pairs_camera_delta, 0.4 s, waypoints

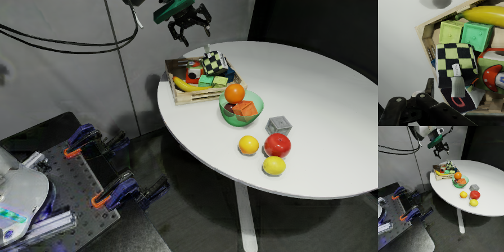R 36 -319 732, 50 58 64, -86 21 47, 88. Camera 509, 1 -69 -72

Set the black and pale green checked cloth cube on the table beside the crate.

position x=+45 y=+27 z=+61 rotation rx=-0.3 ry=+2.6 rz=-4.3
